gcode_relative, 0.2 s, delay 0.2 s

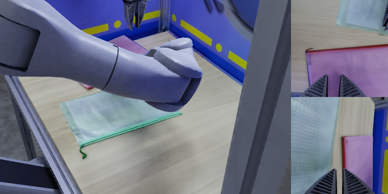R 366 238 55, -17 74 -65, -14 63 76, 11. L 503 371 178, -3 13 -99, -99 -17 0, 22. Camera -5 -750 788, 35 71 -61, 90 -44 0

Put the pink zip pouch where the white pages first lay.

T1 G91 G1 X2.9 Y9.4 Z-2.1 A-0.4 B-0.1 C0.4 S11.2
T2 G91 G1 X0.0 Y0.0 Z0.0 A0.0 B0.0 C0.0 S23.6
